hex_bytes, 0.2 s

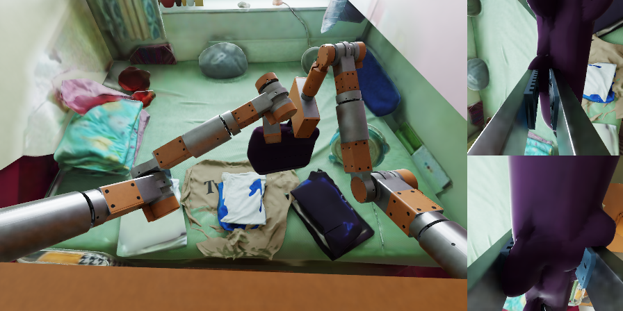R 193 548 524, -5 99 13, 1 13 -99, 33. L 123 520 525, 20 86 46, 6 46 -89, 9. Base. Camera 1022, 0 79 61, 100 1 0

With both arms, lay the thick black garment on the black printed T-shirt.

8427F37FC7FE815808FFF83B7F98158068137F8FFF800800800
